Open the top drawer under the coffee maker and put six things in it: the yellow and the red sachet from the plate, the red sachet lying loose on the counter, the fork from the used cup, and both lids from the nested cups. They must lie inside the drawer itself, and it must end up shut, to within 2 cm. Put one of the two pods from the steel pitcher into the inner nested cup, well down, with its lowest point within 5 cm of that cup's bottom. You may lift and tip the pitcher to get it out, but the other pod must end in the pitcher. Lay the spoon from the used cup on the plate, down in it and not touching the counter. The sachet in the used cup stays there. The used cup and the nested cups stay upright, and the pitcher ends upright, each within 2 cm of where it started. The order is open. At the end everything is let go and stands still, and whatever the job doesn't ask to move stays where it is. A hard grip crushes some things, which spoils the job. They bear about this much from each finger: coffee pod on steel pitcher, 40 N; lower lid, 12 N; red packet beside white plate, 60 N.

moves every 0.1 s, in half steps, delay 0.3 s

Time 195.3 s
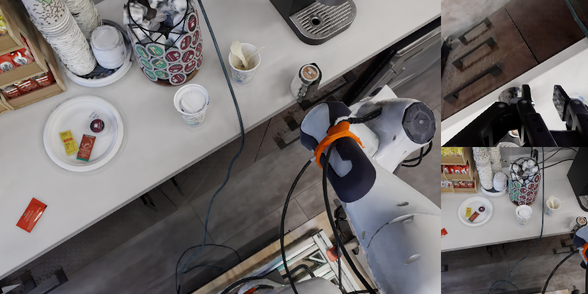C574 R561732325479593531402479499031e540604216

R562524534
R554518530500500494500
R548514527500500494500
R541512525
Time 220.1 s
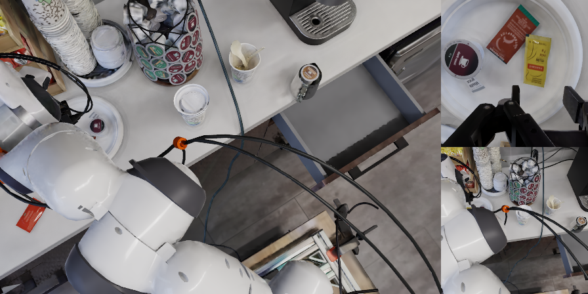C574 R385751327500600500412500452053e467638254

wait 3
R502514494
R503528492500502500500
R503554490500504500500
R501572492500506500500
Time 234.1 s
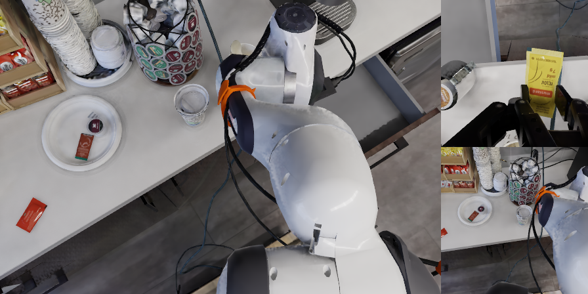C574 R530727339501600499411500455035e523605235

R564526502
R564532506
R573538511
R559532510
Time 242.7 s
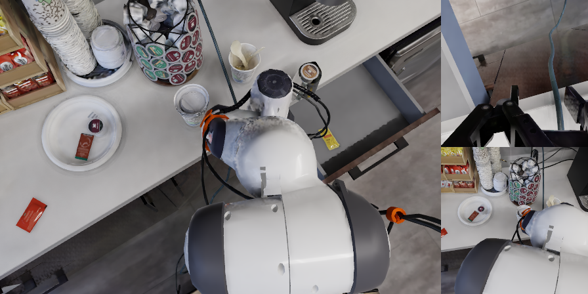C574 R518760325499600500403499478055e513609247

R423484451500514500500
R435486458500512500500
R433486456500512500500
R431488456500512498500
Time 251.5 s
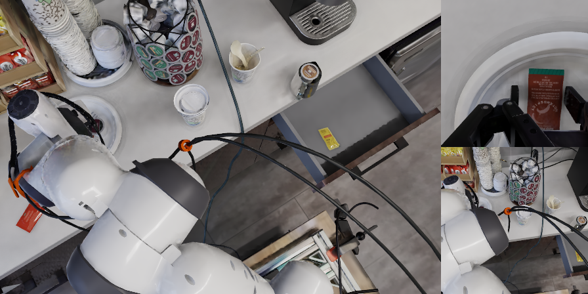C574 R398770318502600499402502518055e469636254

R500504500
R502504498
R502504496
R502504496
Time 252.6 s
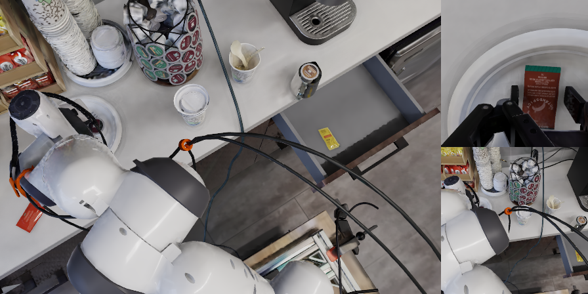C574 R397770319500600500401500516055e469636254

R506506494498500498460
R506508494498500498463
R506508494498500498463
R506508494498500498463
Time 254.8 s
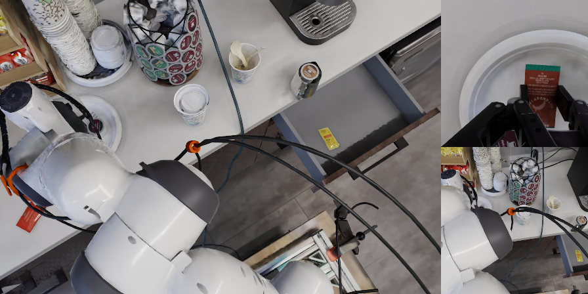C574 R397759318500600499401500516036e472631252

R502504502
R500506502
R498504504
R496502504
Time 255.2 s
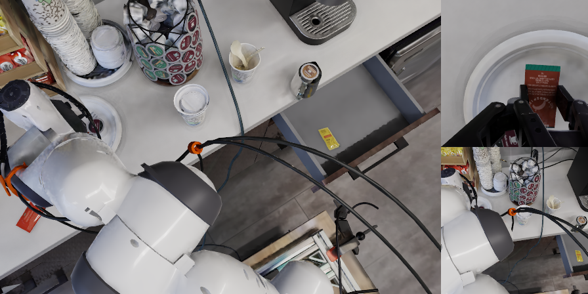C574 R398758318500600499401501516036e473629251

R496502504
R496502504
R496502504
R496502504
R506484496
R515466489502498502490
R540468472502494502490
R565476454500492502490
R584486441500488502490
R571492448500488502490
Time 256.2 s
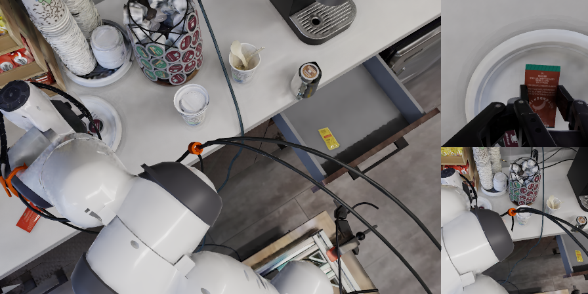C574 R398757317501600500401501515036e474628250

R577494451500486502490
R583494453500486502490
R593496452500484502490
R579494461500486504490
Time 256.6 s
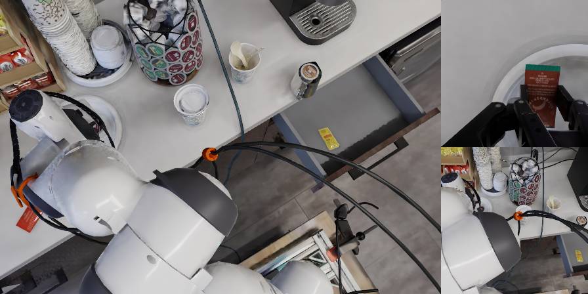C574 R408756311501600500401501512036e479622247

R582492465500484504490
R586492467502484504490
R596494468502482504490
R580492473502486504490
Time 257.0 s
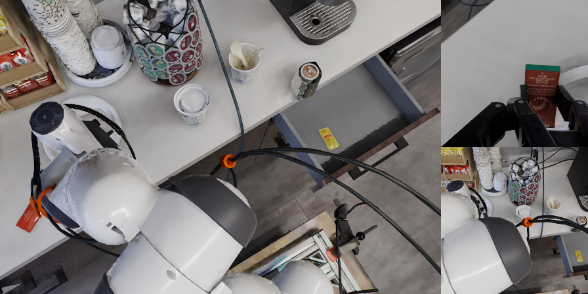C574 R419758306502600499400502507036e484617244

R584492477500484504490
R587492482500484504490
R597492484502482504490
R581492487502486504490
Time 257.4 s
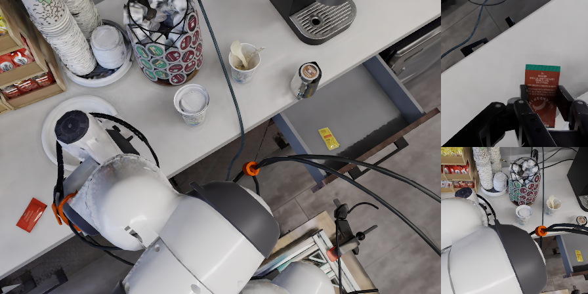C574 R430759302502600499400502501036e490614242

R583492489502484504490
R587490493502484504490
R596492498502482504490
R580490499502486504490
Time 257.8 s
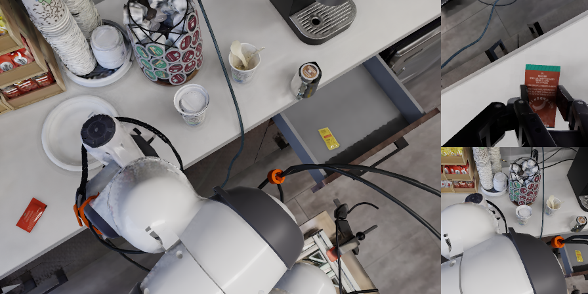C574 R442759300502600499400502495036e496611240

R582490505502484504490
R584490507502484504490
R591492512502482504490
R575492511502486502490
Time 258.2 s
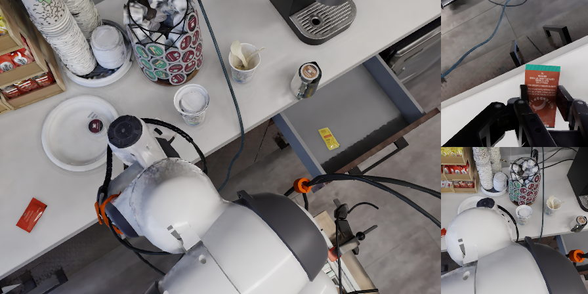C574 R455760300501600499401501490036e501609239

R577492515502486504490
R579492519504484504490
R589492526504484504490
R575492521502488504490
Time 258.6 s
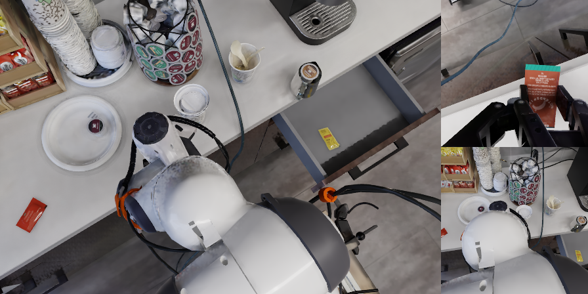C574 R466760302502600499401501484036e505608239

R577492523502486504490
R577492525502486504490
R584492527502484504490
R569492522504488504490
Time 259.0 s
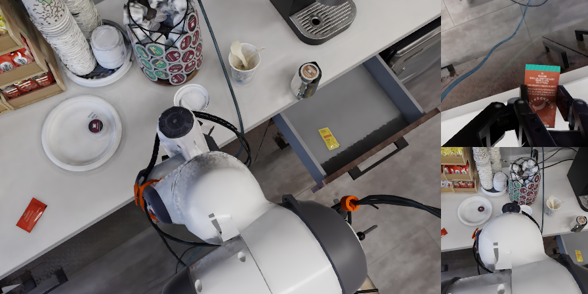C574 R478761306502600499402501478036e508607239

R571494525504488504490
R575494525504486504490
R584494529502486504490
R569494524502488504490
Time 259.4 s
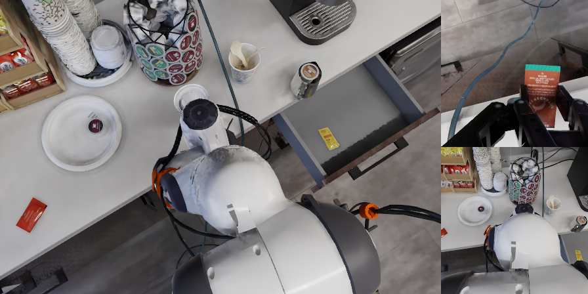C574 R490761310502600499404501473036e511607240

R572496527502488504490
R572496531502488504490
R582498537502486504490
R568498534502488504490
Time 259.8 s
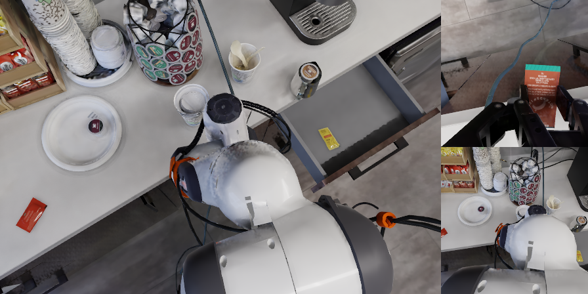C574 R501761313502600499405501468036e514607241

R572502537502488502490
R576504539502488502490
R586506542500486502490
R572506537500488502490
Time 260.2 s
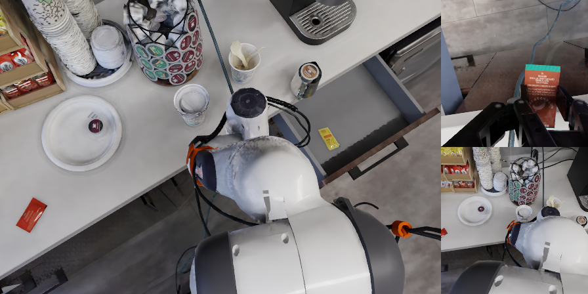C574 R512760316501600499407501463036e516607242

R576506539500488502490
R576506539500488502490
R586506542500486502490
R570506535498488502490
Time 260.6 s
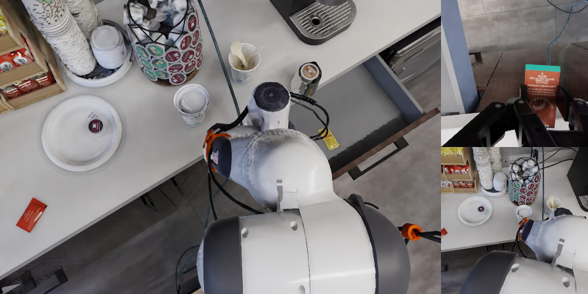C574 R523761320501600500409501458036e518608245

R574506535498488502490
R576506537498488504490
R586506542498486504490
R572506535500490504490
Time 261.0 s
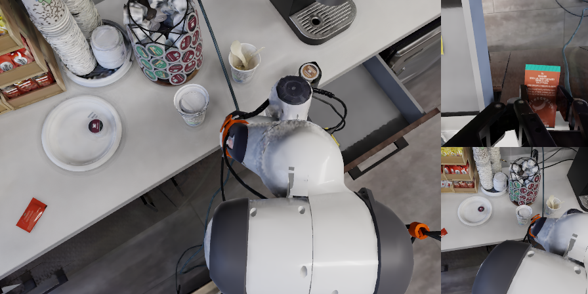C574 R535761324502600500411502454036e520610248

R574508537500488504490
R576512537500486504490
R584514541498486504490
R566514536498488504490
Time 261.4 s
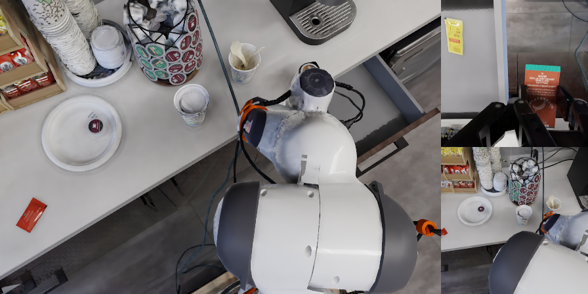C574 R546761328501600500414501450036e522612252

R568518538500488504490
R570522541500486504490
R577524543500484504490
R564522536500488504490
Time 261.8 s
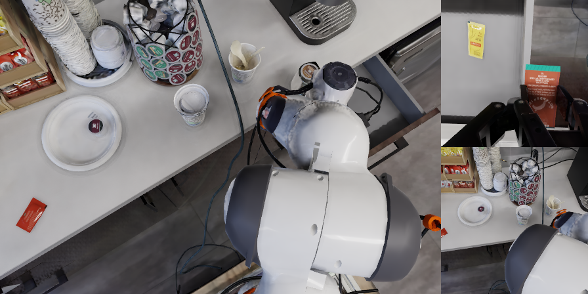C574 R558762331502600500416502445036e525614257

R566528538500488506490
R568534538500486506490
R578538541502484506490
R564534536502488506490
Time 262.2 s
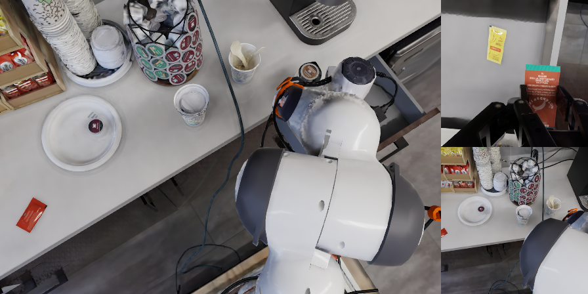C574 R569765335503600499420502441036e529618262

R564540536502488506490
R564546538502486506490
R570552541502484506490
R556546536502488506490
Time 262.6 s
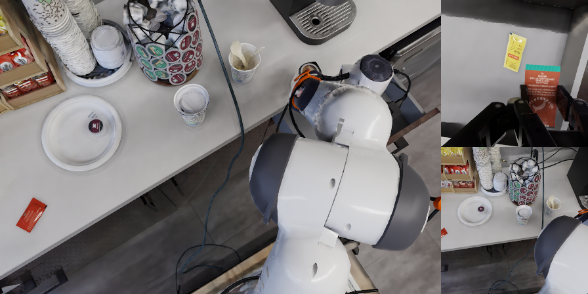C574 R580769337503600499423502436036e533623267

R556554534502488506490
R556562534501486508490
R560570534501484508490
R550560531503488508490
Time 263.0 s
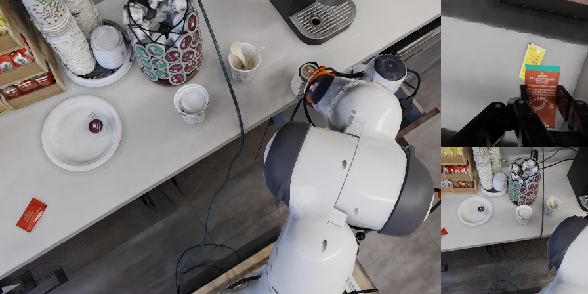C574 R590774340503600499427501432036e539629272

R548570529504488506490
R544576529504488506490
R546586529504486506490
R538572528506490506490
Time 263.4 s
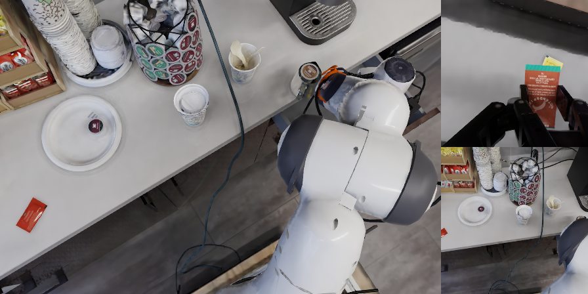C574 R598783342503600498431500428036e544637277

R532578526506492506490
R524578528508494505490
R518578527508494505490
R514572525508494505490
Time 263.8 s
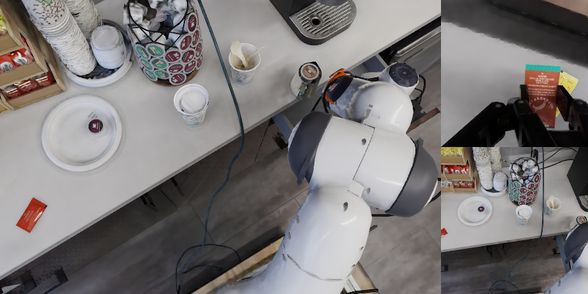C574 R603793342502600497435498424036e549645280

R512560525508496505490
R511550523508496503490
R509542523508498503490
R507536522508498505490
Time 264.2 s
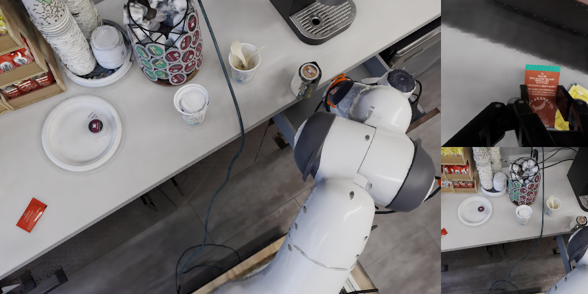C574 R605802343501600496436498423036e553653283

R505532520508498505490
R505530518508498505490
R505528518508498505490
R503528516508500505490
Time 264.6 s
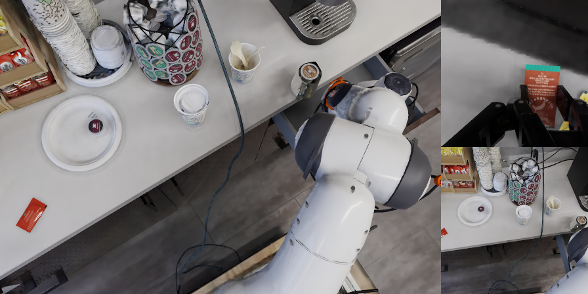C574 R605807343501600496436498423036e554657284

R503524516508500505490
R503518516508500503514
R503514518508500503511
R503510518508500505511
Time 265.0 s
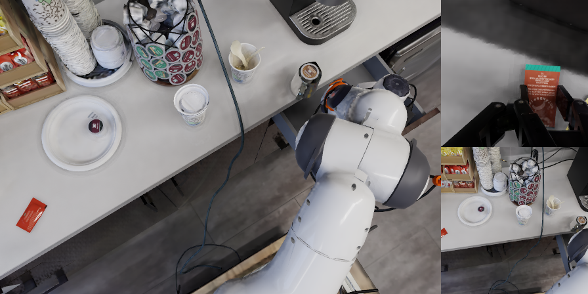C574 R606810343501600496437498423036e554659285

R501510516508500505505
R501510516508500505500
R501508512506498502500
R503506508
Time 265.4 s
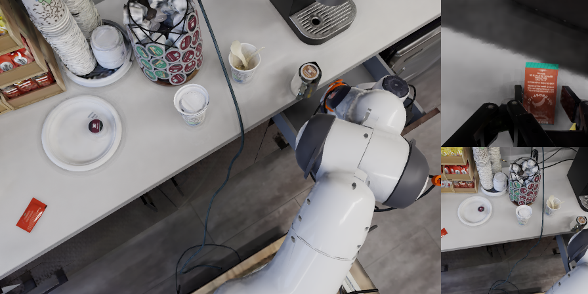C574 R606810344501600497436499423047e555660285

R502504504
hold
hold
hold
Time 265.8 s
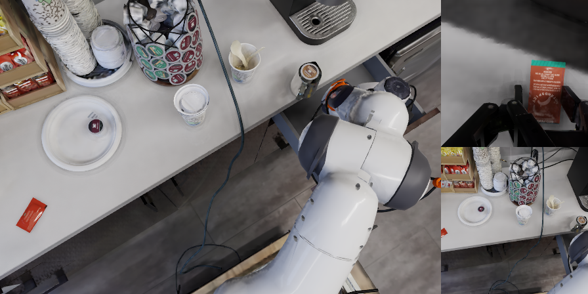C574 R606811346500600500437500422047e556661285

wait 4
R496476498
R494454498
R473416490500506500517
R449382479498508502517
R424382465496514502515
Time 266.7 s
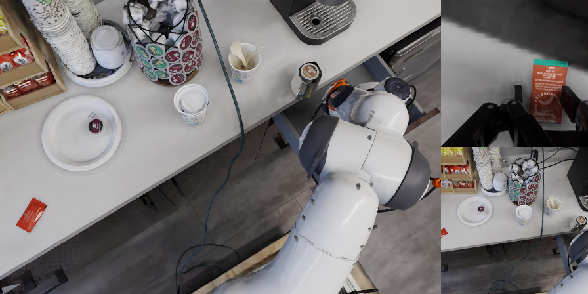C574 R606811346500600500437500422047e556660284

R407394454496518502505
R397412443494520502500
R419438445494516502500
R423446443494518500500
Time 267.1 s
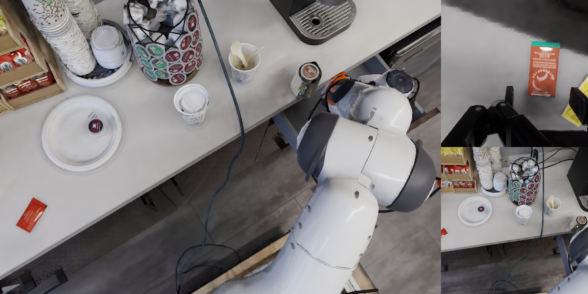C574 R600798348500600503435502424065e552651282

R425448445496520498500
R419446445496522498500
R431452454498518498500
R427448453498518498500
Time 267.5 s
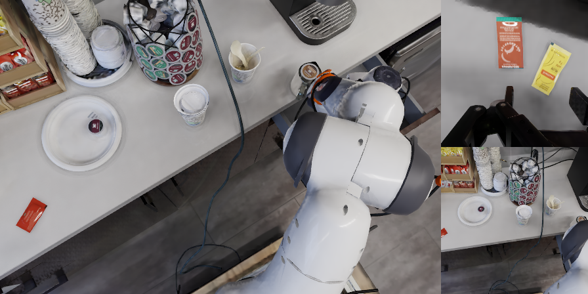C574 R588791344499600501431500428065e545640279

R425446453498520498500
R419442449498522498500
R433450456498518498500
R429450455498518498500
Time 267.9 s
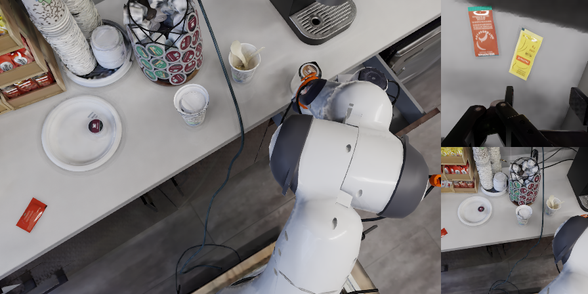C574 R578786340499600501427500432065e539634276

R425448453498520498500
R419448451498522498500
R433454456498518500500
R429454455500518500500
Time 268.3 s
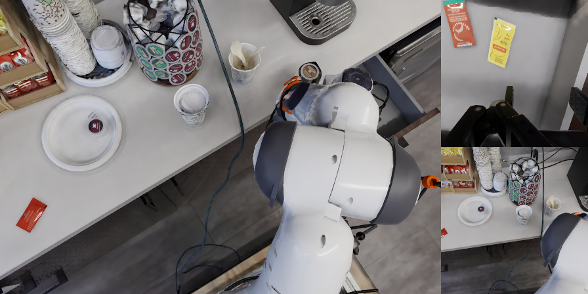C574 R567781337499600500422500437065e533628272

R427454453500520498500
R419452451500522498500
R433458456500518498500
R429458455498516498500
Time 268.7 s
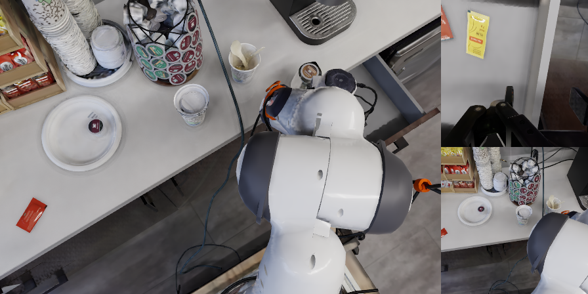C574 R557777334499600500418499442065e527622268

R429458453498518498500
R423456451498520498500
R437462456498516498500
R433462454500516498500
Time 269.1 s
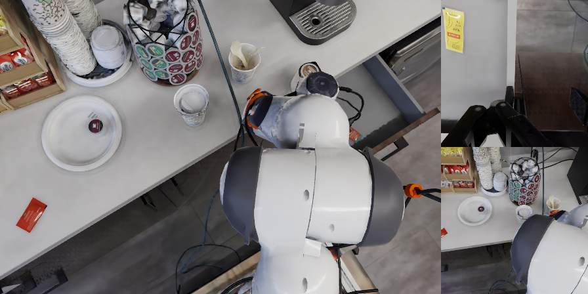C574 R545773330499600500415500448065e522618262

R429462451500518498500
R421462449498520498500
R437466456498516498500
R433468456500516500500
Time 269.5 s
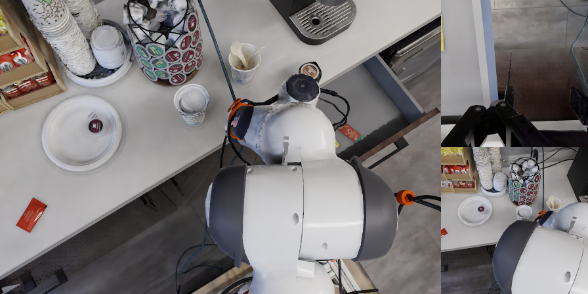C574 R534769327499600500412500453065e518614257

R431468454500518500500
R423468451498520498500
R437472456498516498500
R433472456498516498500
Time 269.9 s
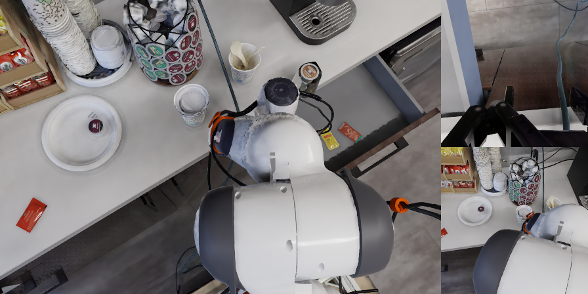C574 R523766324499600500409499459065e516611252

R431474454498518500500
R423472449498520500500
R439476454498516500500
R433476452498516500500
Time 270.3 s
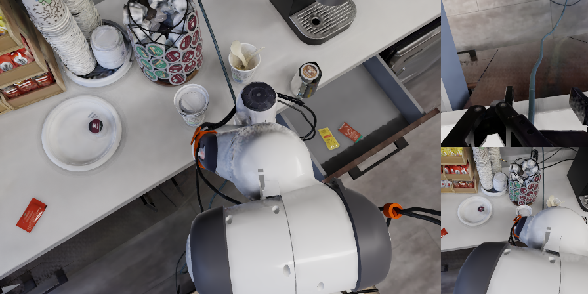C574 R511763320500600501406500465065e514609247

R429478451496518500500
R419478449496518498500
R435482454496516498500
R433482454496516498500
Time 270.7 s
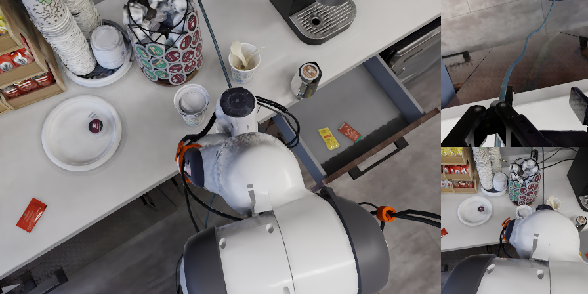C574 R501761317499600502404500471065e512608243

R433482452496518498500
R423482449496518498500
R439484454496516498500
R437484454496516498500
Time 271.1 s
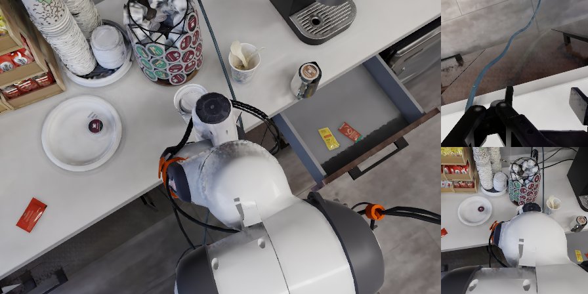C574 R489760314499600502403499477065e511607241

R437484454496518498500
R429482453496518496500
R442484460496516496500
R438484462496516496500
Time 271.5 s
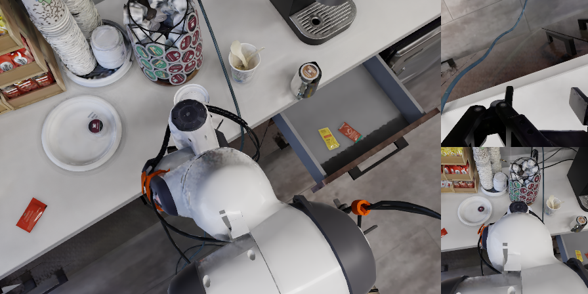C574 R477758309498600502401498483065e509607239

R436484464496518496500
R426482463496518496500
R442484468496516494500
R440486468496516494500
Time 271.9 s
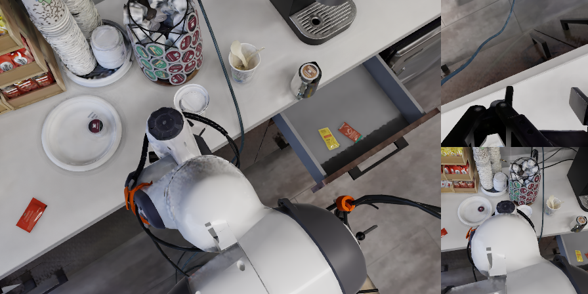C574 R466757305498600501401498490065e507607237

R436488470496518494500
R428490467496518494500
R444494472496516494500
R440496472497516492500
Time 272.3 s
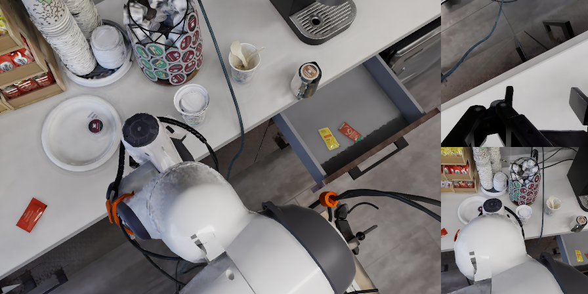C574 R454755301497600501400497496065e505607236

R436498472497518492500
R426498471497518492500
R441500476499516492500
R439500476499516492500
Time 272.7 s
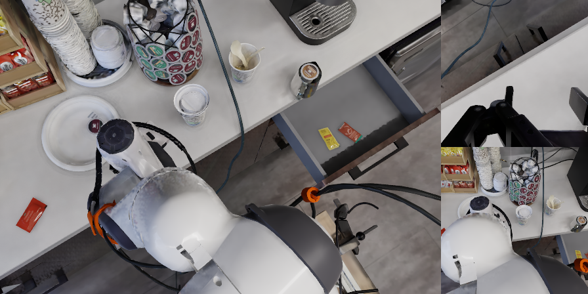C574 R443753297497600501400497502065e502607235

R437500476499518492500
R428496473499518492500
R443498476499516492500
R439498476499516492500
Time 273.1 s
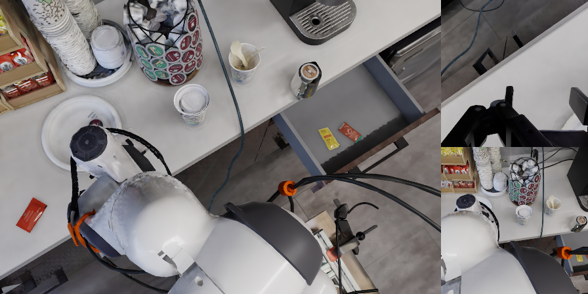C574 R431752293496600501400496508065e498608235

R437498476499518490500
R427498475499518490500
R441500480499516490500
R439500480499516492500
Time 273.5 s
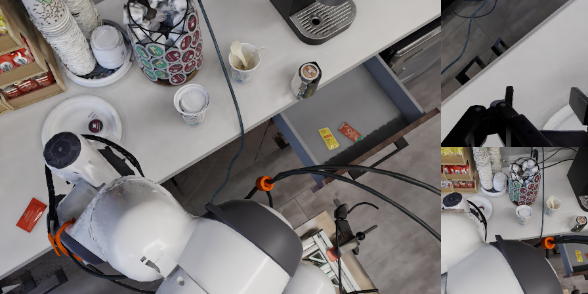C574 R420751289496600500401496514065e494610236

R435500480501518492500
R427498477501520490500
R443500480501516490500
R439500480501516490500
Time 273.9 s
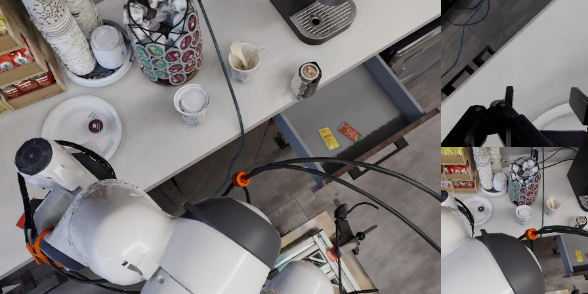C574 R409750286496600500402496520065e489612236

R435500482501518490500
R425498479501520490500
R441500484501516490500
R437500484501516490500
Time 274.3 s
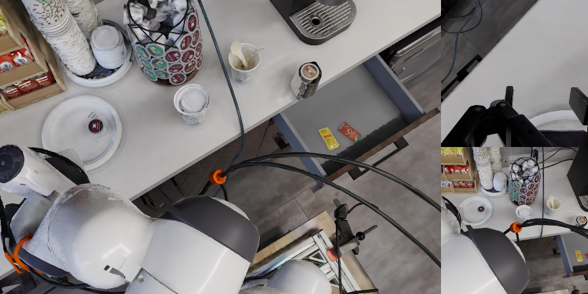C574 R397749282496600499404496526065e484614236

R435502484503518490500
R425500481503520492500
R439500484503516492500
R439502484503516490500
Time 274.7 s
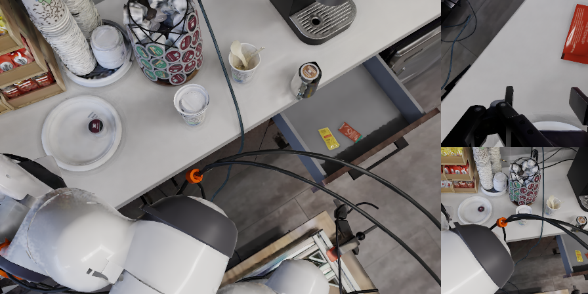C574 R386747278496600499405497532065e479618237

R443502488503516490500
R444502490503516490500
R450502491503516490500
R460504493503514490500
